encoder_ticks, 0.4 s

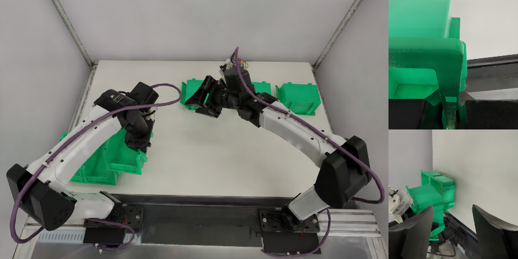R joints 36 92 74 -14 -18 56, 330 29 229, 48 72 -50, 6 -59 -80, 59. L joints -30 78 74 -76 -2 -22, 188 192 175, 15 -4 -99, -14 -99 2, 6. Camera -115 16 851, 49 2 -87, 2 -100 -1
2457,3099,2891,1886,1842,2690,59,1702,2933,2891,1186,2025,1796,6

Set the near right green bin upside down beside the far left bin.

2433,3048,2689,2334,1604,3009,60,1727,2767,2824,1473,2122,1974,0
